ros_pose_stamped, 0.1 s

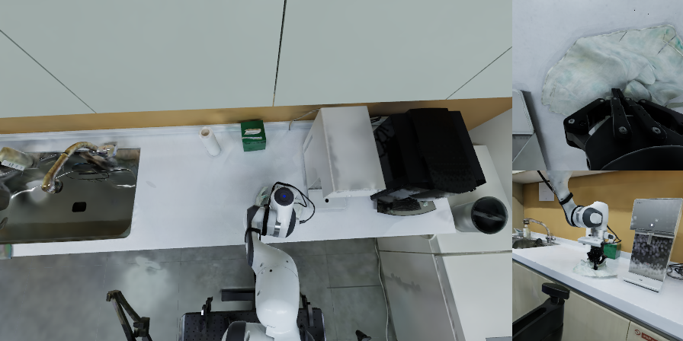R 610 -133 23, 2 -2 -100, 0 100 -2, 0. Camera 452 -28 1140, 30 -1 -95, -3 -100 0
pose: {position: {x: 0.6097, y: -0.1327, z: 0.0229}, orientation: {x: -0.002, y: 1.000, z: -0.008, w: 0.009}}
gripper: {position: 0.0000}

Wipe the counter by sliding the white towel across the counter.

pose: {position: {x: 0.5899, y: -0.0765, z: 0.0151}, orientation: {x: -0.008, y: 1.000, z: 0.000, w: -0.001}}
gripper: {position: 0.0005}
